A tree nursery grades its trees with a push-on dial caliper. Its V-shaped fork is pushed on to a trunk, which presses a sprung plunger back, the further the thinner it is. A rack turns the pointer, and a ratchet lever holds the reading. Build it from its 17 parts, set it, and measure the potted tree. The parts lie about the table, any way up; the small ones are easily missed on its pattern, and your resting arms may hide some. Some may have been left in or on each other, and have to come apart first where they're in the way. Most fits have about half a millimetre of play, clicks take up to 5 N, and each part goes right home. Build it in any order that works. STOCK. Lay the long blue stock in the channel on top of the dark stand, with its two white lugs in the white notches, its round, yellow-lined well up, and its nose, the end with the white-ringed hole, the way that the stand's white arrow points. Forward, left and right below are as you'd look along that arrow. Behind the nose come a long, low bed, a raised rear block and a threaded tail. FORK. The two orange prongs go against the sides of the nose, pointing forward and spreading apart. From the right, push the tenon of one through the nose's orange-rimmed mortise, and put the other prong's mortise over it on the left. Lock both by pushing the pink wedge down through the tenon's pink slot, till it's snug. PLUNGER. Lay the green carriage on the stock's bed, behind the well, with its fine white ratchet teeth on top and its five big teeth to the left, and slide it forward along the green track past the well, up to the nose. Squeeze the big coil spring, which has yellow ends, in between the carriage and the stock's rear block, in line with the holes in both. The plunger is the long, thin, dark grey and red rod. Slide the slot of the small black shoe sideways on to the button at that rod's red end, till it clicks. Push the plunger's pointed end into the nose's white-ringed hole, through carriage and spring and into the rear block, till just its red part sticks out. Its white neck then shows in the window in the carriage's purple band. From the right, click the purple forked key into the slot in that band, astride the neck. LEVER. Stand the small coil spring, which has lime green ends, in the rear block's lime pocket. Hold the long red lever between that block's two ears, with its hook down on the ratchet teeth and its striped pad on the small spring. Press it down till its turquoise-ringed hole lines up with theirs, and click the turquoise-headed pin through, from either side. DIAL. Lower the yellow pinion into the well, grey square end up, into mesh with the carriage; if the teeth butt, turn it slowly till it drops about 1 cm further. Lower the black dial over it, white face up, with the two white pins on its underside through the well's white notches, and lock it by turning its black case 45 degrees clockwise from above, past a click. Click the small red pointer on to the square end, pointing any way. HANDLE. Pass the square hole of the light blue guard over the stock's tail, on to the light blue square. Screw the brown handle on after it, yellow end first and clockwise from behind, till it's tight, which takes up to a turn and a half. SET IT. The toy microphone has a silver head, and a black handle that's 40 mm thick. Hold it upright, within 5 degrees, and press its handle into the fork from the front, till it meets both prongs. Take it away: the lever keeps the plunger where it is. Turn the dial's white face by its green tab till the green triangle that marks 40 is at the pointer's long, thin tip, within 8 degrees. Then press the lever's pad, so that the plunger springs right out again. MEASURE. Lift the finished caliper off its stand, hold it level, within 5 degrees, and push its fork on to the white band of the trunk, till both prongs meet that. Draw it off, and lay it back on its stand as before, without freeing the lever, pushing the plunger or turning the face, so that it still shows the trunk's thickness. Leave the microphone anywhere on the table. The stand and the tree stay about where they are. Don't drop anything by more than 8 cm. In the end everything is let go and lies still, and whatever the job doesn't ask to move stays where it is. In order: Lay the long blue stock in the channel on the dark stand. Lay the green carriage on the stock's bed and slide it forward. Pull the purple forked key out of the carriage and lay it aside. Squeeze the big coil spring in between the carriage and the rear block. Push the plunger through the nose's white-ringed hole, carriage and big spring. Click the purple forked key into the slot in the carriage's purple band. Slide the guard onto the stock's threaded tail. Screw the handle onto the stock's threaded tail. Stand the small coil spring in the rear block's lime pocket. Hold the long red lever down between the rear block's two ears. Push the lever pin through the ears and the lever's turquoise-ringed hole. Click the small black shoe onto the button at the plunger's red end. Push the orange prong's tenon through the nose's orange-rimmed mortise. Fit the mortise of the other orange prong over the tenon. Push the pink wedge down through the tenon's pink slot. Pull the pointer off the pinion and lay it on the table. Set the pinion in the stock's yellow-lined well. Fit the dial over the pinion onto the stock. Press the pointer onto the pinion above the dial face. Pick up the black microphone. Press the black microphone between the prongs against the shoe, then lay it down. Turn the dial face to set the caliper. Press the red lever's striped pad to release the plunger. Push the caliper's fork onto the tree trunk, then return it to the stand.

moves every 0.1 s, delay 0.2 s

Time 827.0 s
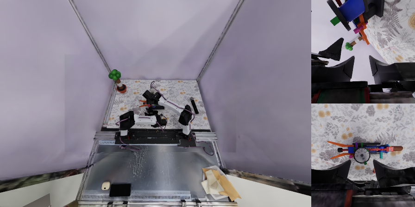C560 R494701369500577564600498502080 L477707347469539587473584453050

R536498486498495505492 L473504508494496479500
R533494488499496507494 L477506508494497481500
R521496492499496506500 L487510505494499487500
R525503489497496503492 L489511504494499487500
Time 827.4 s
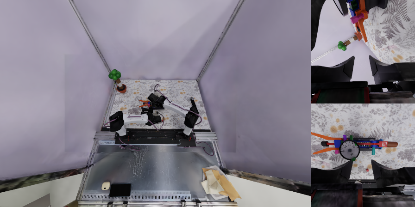C560 R506706364500579562600495506067 L465706349472547584490585449050

R526507487497496503492 L491510504495499486500
R532510482496497503494 L487511504495497484500
R524504486497497504500 L491508504496498487500
R519503485497498505491 L498508503496498486500
